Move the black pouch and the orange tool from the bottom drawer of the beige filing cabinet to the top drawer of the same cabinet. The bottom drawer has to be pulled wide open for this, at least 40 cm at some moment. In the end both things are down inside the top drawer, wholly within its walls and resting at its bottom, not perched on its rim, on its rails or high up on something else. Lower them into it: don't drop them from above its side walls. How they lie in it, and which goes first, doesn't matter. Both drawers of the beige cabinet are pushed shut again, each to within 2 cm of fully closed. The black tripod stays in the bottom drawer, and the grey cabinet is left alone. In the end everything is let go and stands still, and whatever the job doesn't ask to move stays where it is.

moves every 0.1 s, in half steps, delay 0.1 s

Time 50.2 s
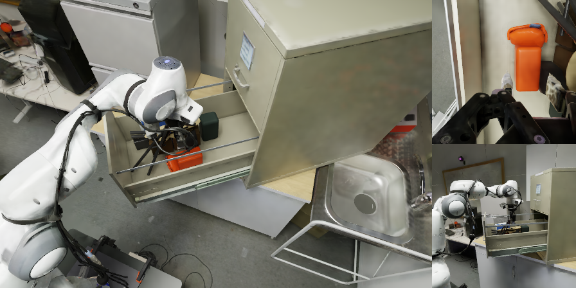C557 R464699374498600499469500595049e396637279

R496592498504494502513
R495578497504494502510
R493576496504494502500
R492572498504494502500
R493570501506494501518
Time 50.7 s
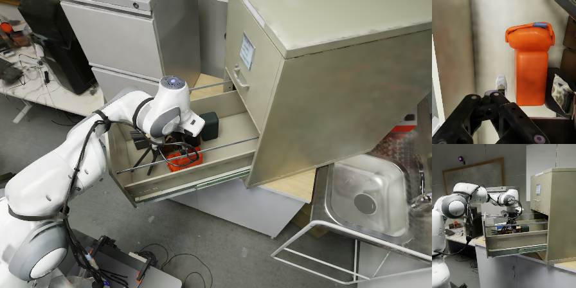C557 R464715375497600501469498595062e396637279

R492568502506494501518
R493554505505494503515
R492542507504494502506
R491532511504494502500
R492526514504494502500
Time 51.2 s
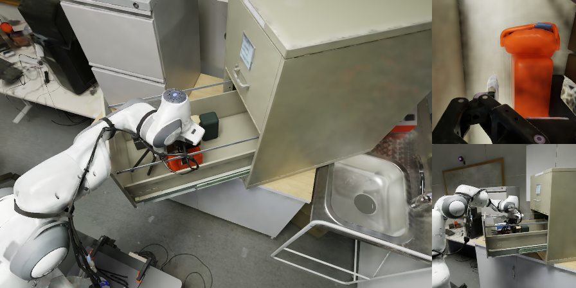C557 R463726377496600504469495595080e397637279

R492518510502494501500
R494510506502494501500
R494514503500494500500
R495520502
R495528502
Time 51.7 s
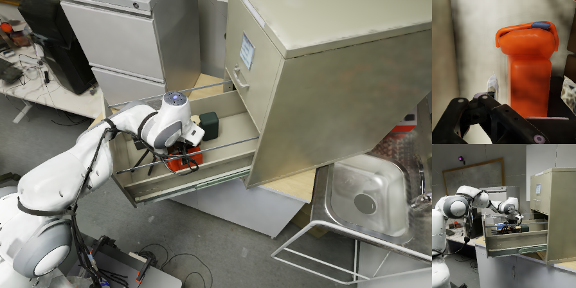C557 R463728378496600504469495595080e397638280

R496532500
R496532500
R496528500
R496524500
R496520500
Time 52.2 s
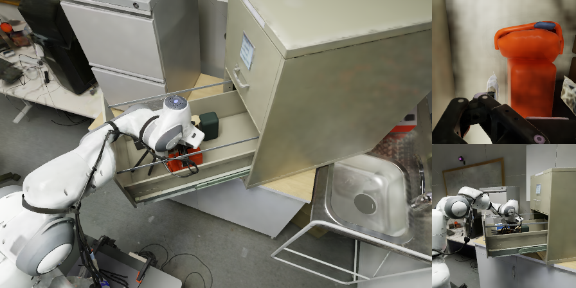C557 R462733379496600504469495595080e398638281

R496520500
R496520498
R496516498
R496510498
R496506498
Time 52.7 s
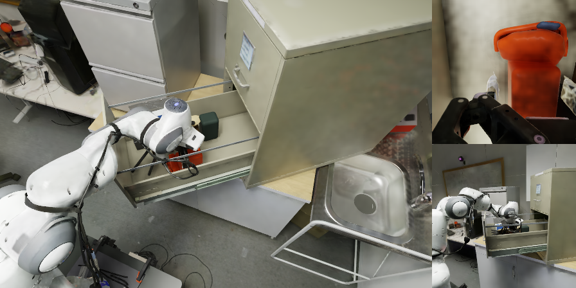C557 R462736379496600504469495595080e398639281

R496502498
R496502498
R496502498
hold
hold
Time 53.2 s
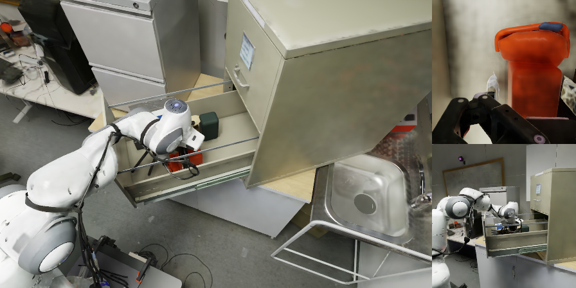C557 R462737379496600504467495594080e398639281

hold
hold
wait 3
R497498501500500500460
R497498501500500500460
R498498499500500500460
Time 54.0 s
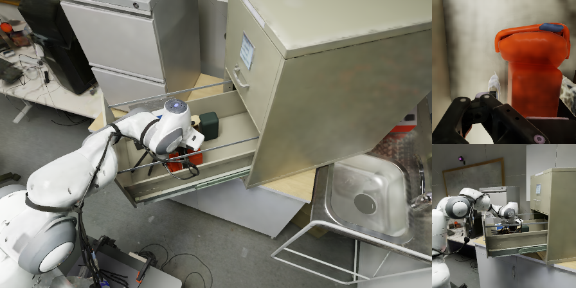C557 R462737379496600504466495594067e398639281

R501498498500502500460
R505500491500502500460
R505500491500502500460
R505500491500502500460
R504500493
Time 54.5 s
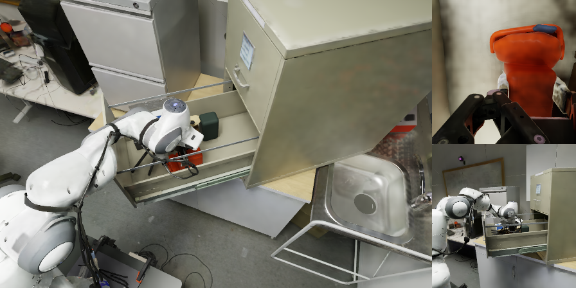C557 R461737379496600505466494594058e398639281

R503500495
R503502495
R502502496
R502502496
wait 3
R502488496
R502474496497500501490
R504458493
R503444490
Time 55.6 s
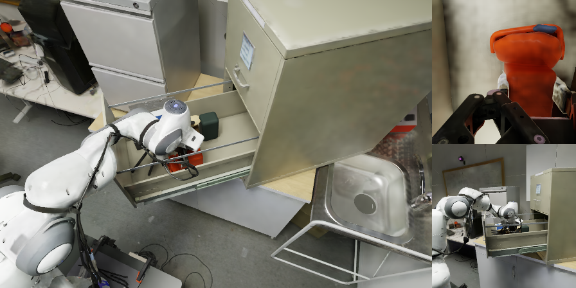C557 R462736378495600504467494594057e398638280

R505430487496498498490
R508418486495498497490
R514394483494498494490
R519376483494498494490
R518352485495498493490
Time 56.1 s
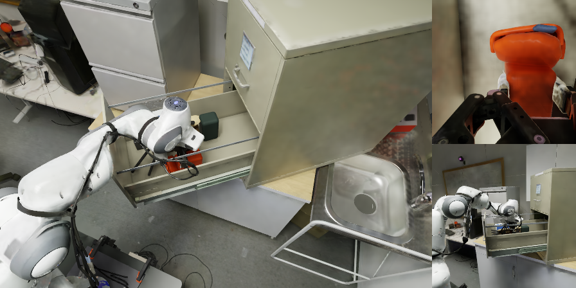C557 R462729374495600501468497595057e396637278

R518336485495496493490
R513318489497496494490
R509356500498496495490
R500500500500500500490
R500500500500500500490
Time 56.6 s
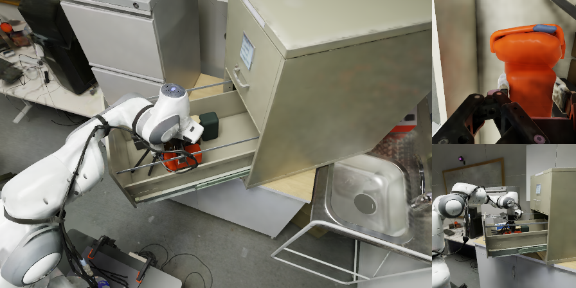C557 R461718371494600499468499595057e395636276

R503504504
R507484516
R508474523507498495490
R507470524507498495490
R505468523506498497490
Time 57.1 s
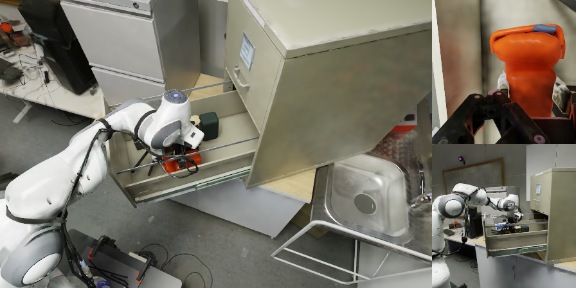C557 R461722368493600497469500595057e395636276

R505468523505498496490
R505468523505498496490
R505468521505498496490
R502474517
R500484512
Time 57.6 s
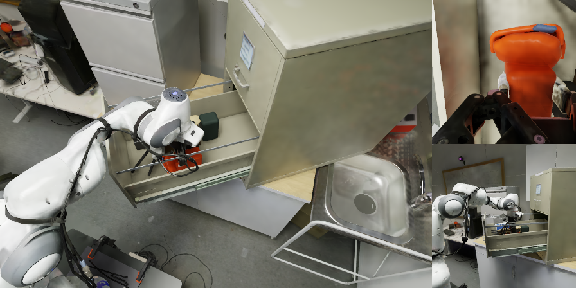C557 R462719371494600499469499595057e395636276

R499494506
hold
R499504497
R500506496
R500506496
R511506506498498499490
R522506514498498495490
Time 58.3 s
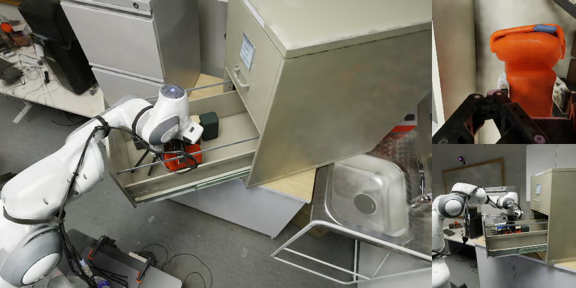C557 R461718372495600500468498595057e395636277

R530500524498496492490
R538494530499496490490
R535482531499496493490
R529472530499496493490
R521456521
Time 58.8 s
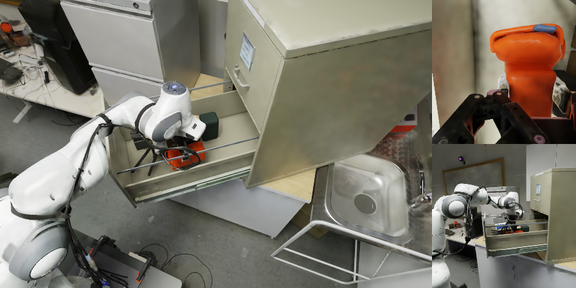C557 R466717375498600500467499594057e397637279

R515442515
R510432508
R509426505
R509422505
R508418502
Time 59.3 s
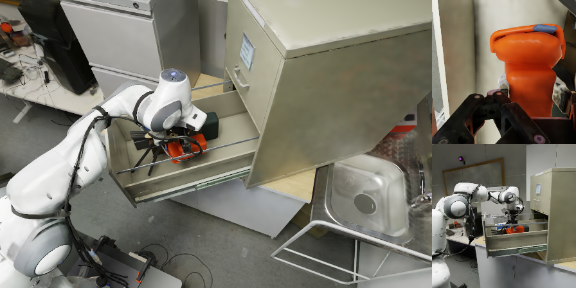C557 R466705376499600500466500594057e397638280

R506404497
R505392491
R498378483503498499490
R494368478506496501490
R473374471521494503490
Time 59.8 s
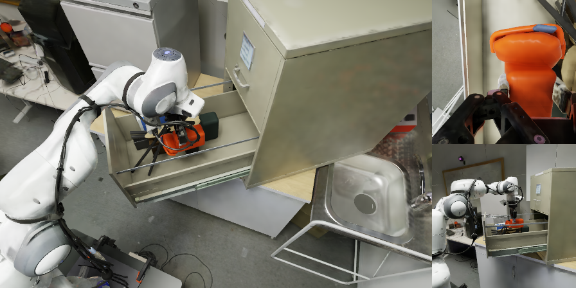C557 R465685373499600500466500594057e396637278

R453380465536490509490
R432396462546486512490
R416410458550482514490
R411434476543478512490
R408454497535478510490
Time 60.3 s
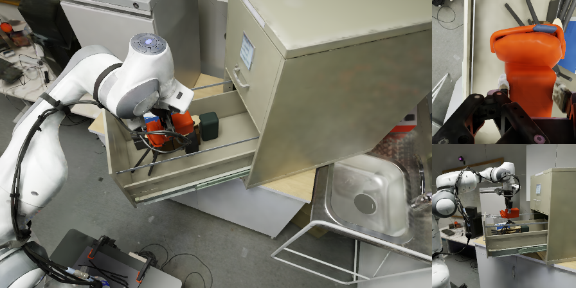C557 R453663368491597522459476588057e390634268

R412468518526476510490
R438484525521482507490
R440486538517480507490
R436484545514478508490
R426476551513476509490
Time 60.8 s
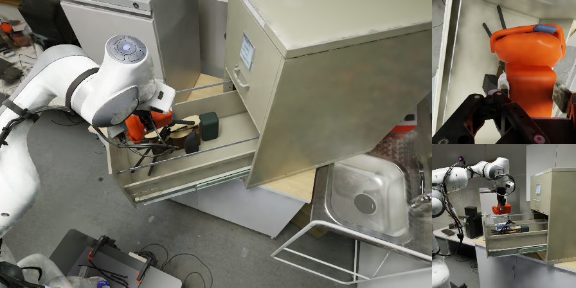C557 R438657370482594530448465578057e384632261

R437476543511480509490
R438472546510478508490
R438468550509476509490
R431464558508474511490
R447470555507478508490
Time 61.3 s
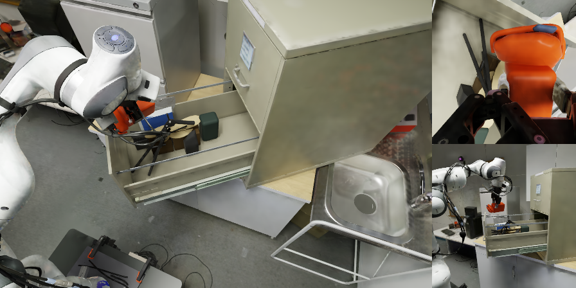C557 R424654375473592529439460569057e384632264

R448470561506478510490
R445470563508476511490
R436466570507474513490
R450470562508478511490
R448474565508478511490
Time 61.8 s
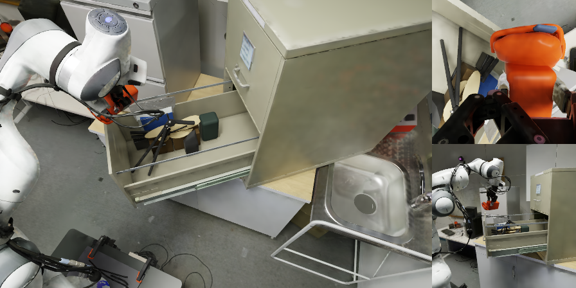C557 R411650383464590525432456558057e387634271

R444476568509476509490
R433476572508474511490
R445478563507480508490
R443484567509480509490
R440490567510480508490
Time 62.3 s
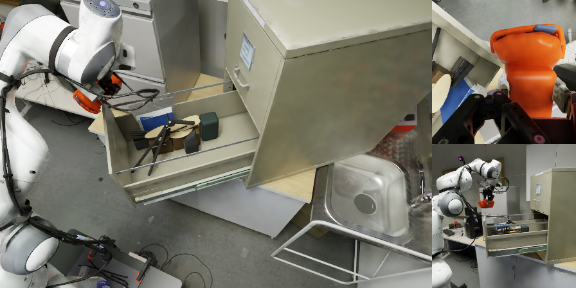C557 R399648391457588521425453547057e390636280

R431492572510480508490
R443494562510484508490
R440500563510484508490
R438506566511484506490
R431512572511484504490
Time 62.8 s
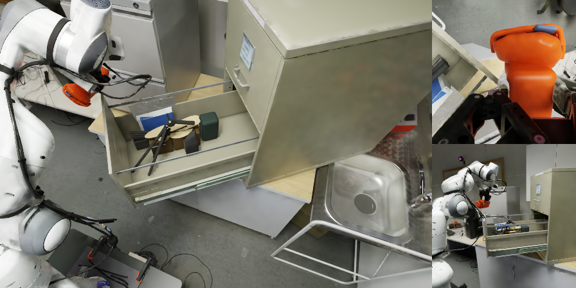C557 R387649398453587517421450536057e391639287

R443508567511488504490
R443518569513490501490
R447526571513492498490
R443536574515492494490
R452532563512494495490
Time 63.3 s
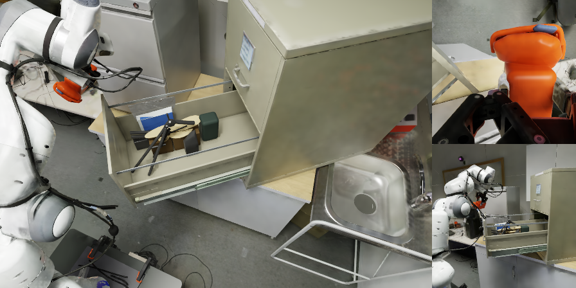C557 R374653406452586515418450527057e389641291

R451542560511494492490
R452550558511496492490
R448558561512496491490
R456550551509498491490
R455556548510498490490
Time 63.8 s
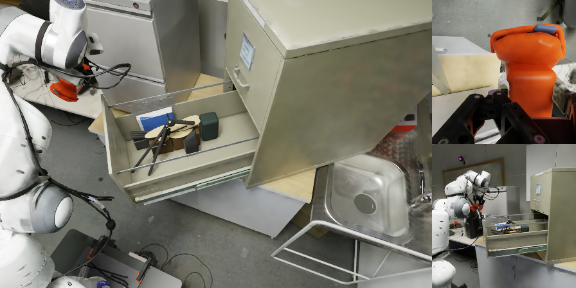C557 R364662414456588516414453521057e386642294

R457560549511498488490
R454568550510500485490
R462558541509500487490
R462562541509500487490
R462566541509502487490
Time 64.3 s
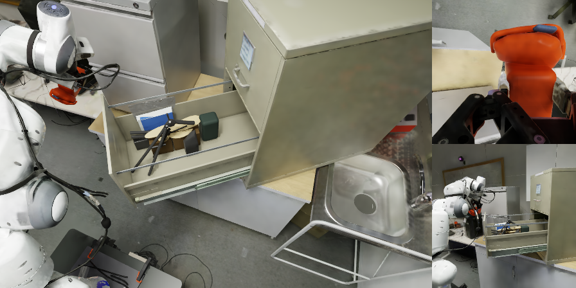C557 R356673420463591516410460517057e382642295

R460574544510504485490
R467564539509504487490
R465568538508506486490
R467570539508506486490
R465578542509506484490
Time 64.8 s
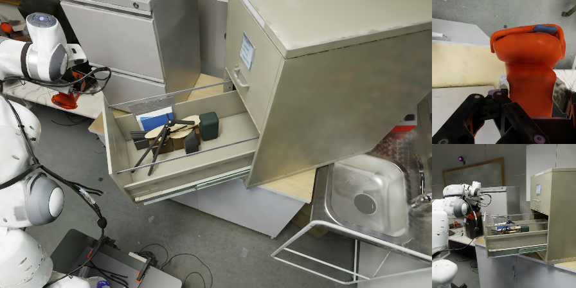C557 R349686424472594518406469515057e379642296

R471564536507506488490
R473568537507506488490
R475572541505508487490
R478580545506508485490
R478568540507506488490
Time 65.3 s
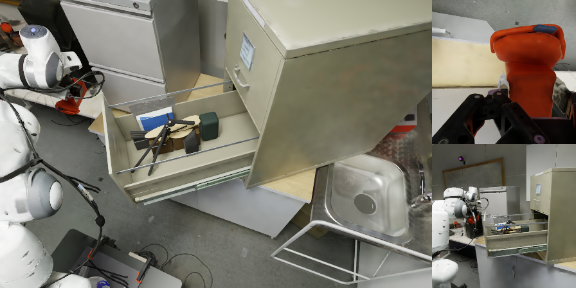C557 R344699429481596519404478517057e377645299

R484572541504506489490
R491576541504508489490
R495582545502508488490
R497568542503508490490
R506570542500508491490
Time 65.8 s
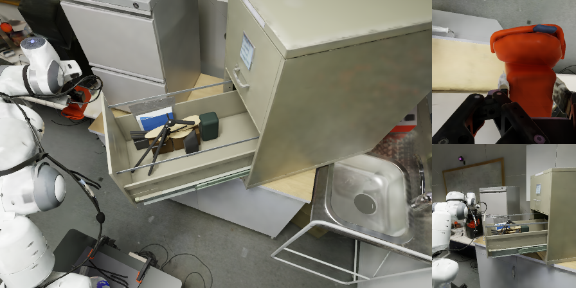C557 R342715434488598517403485519057e375649305

R519568545499510493490
R528572549498512492490
R525558546499510493490
R535556544498512495490
R543556542495514497490
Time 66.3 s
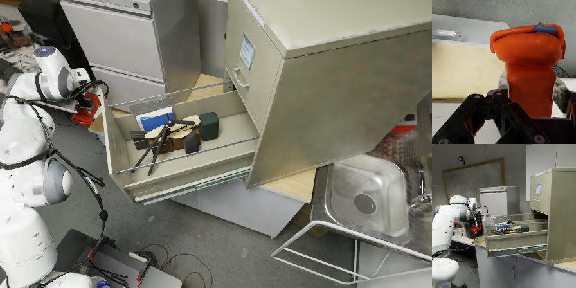C557 R346728438493599513403490524057e375655312

R556556540493516496490
R548546533493512496490
R552548531492512498490
R554552530489514499490
R562556528488514500490
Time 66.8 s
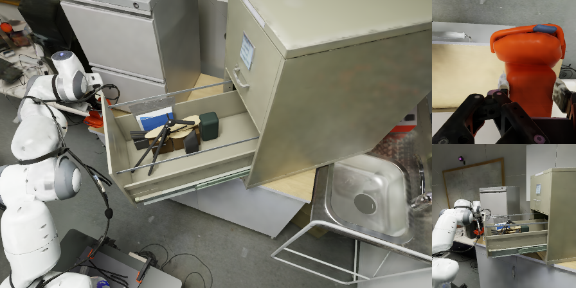C557 R356739441495600507405493531057e376662319

R554548527491512500490
R551554528491512500490
R547560526491512500490
R547570526491512500490
R537558525494510499490
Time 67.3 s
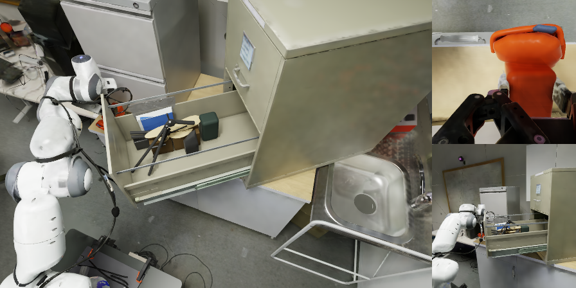C557 R366750444495600500408496538057e378671325

R525564521496508500490
R512562516498506499490
R505558512
R502548513
R503542515
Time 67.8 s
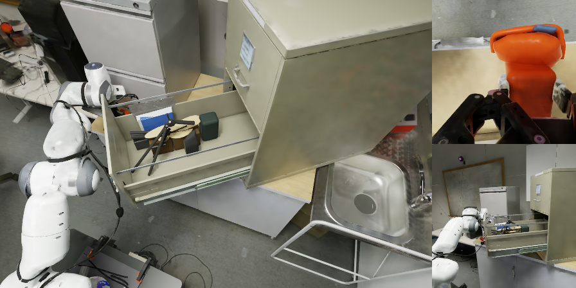C557 R369762444495600496408497540057e379679329

R503536515505504498490
R504530514505504498490
R506528510
R505524507
R506524506
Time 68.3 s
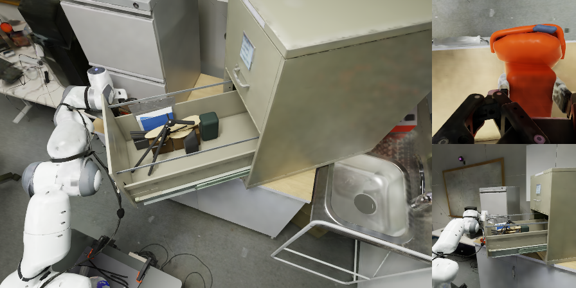C557 R369767446495600497409496540057e380681330

R506524506
R507524504
R507520504
R507516504
R505516503
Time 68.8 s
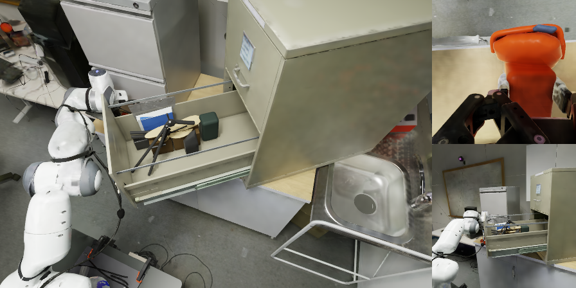C557 R369769446495600497409496541057e380682330

R506516501
R506516501
R506516501
R507514499
R506510497
R506506494
R506506494
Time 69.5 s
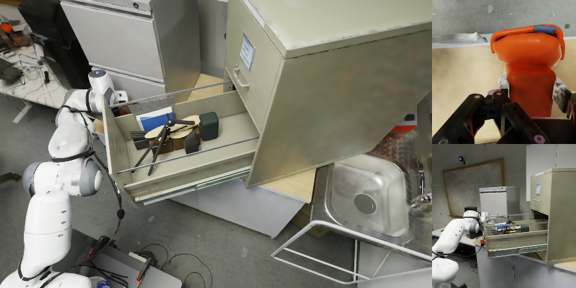C557 R369770447495600499409496542057e380682330

R506506494
R506506494
R506506494
R506506494
R506506494
